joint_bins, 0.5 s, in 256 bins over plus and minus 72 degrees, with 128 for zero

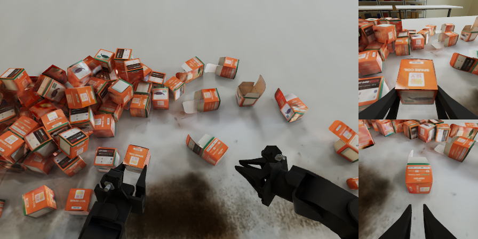R joints -31 22 38 -65 -31 26 21, 550 -94 59, 58 63 -51, 74 -68 0, 16. L joints 14 -13 -17 75 16 -3 -10, 550 167 69, 93 -26 -25, -27 -96 1, 47. Camera 361 88 579, 53 -5 -84, -4 -100 4

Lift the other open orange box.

128 128 128 128 128 128 128 42 128 128 128 128 128 128 128 104
